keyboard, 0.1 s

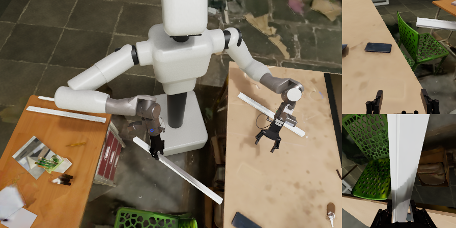R -55 982 218, 13 82 -55, 54 41 73, 31. L 442 951 254, -45 45 -77, -87 -5 48, 70. Camera 1151, 0 92 40, 100 0 0

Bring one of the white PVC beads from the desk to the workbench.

R> x31 L> a30 r1 s17 k2 e4 l1
